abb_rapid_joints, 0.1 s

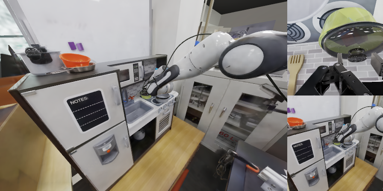R joints -6 56 -2 -79 11 181 -10, 880 -146 85, 71 -12 -70, 16 99 0, 53. Camera 301 383 459, 67 -57 -48, -66 -75 -4
MoveAbsJ [-6.5,56.4,-2.3,-79.2,11.4,181.0,-10.3], vmax, fine, tool0;
g_MoveTo 53.2;

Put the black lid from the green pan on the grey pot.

MoveAbsJ [-5.7,56.5,-3.2,-79.1,11.4,181.1,-9.5], vmax, fine, tool0;
g_MoveTo 53.8;
